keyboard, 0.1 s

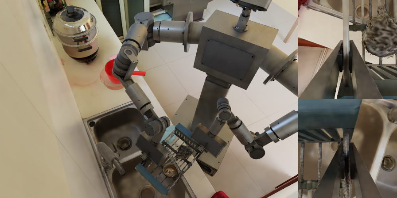R -27 1135 413, -32 89 -33, -72 0 70, 6. L 260 1124 453, -30 90 -30, -72 0 70, 6. Base. Camera 1228, 0 80 59, 100 0 0

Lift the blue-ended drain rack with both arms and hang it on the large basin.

R> x6 L> x6 B 2 4 0.6
